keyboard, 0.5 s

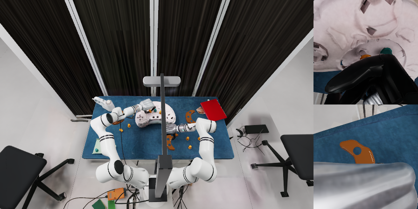R 119 1237 519, -10 87 -49, -96 6 29, 62, tips -18 86 129, -30 136 144, -35 81 101, -52 80 94, -58 82 63. L -31 1119 697, 26 96 -8, 82 -18 54, 16, tips 7 95 118, 24 110 143, 29 81 92, 42 77 76, 60 72 74. Camera 1278, 2 83 56, 100 -2 0

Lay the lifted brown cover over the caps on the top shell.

R> d3 f19 s1 j1 z7 L> f6 s2 k5 j6 x16
